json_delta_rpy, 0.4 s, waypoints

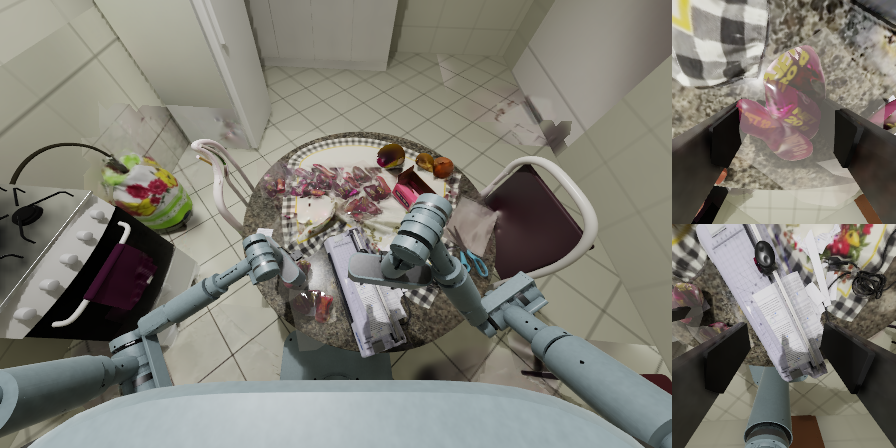R 337 -108 203, 14 -3 -99, -14 -99 1, 73. L 422 138 33, 12 -13 -98, -74 -68 0, 66. Base. Head 0 60. Camera 173 -1 792, 50 0 -87, 0 -100 0

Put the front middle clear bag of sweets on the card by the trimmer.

{"right": {"position": {"x": 0.4, "y": -0.4, "z": 0.1}, "rotation": {"roll": 0.0, "pitch": -0.1, "yaw": -0.1}, "grip": 0.82}, "left": {"position": {"x": 4.3, "y": 2.0, "z": -1.7}, "rotation": {"roll": 0.3, "pitch": -0.7, "yaw": 0.0}, "grip": 0.70}, "head": {"pan": 0.0, "tilt": -0.2}}
